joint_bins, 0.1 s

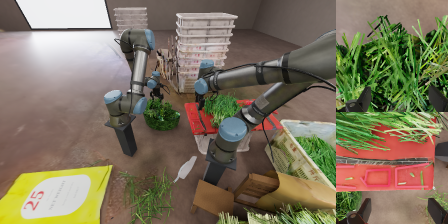R joints -27 -71 -140 -57 91 127, 254 -149 147, 0 0 -100, -90 -44 0, 88. L joints -80 -131 -121 -19 91 11, 510 319 -107, 0 0 -100, -2 -100 0, 88. Camera -533 -241 745, 70 29 -65, 38 -92 0

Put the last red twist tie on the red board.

done
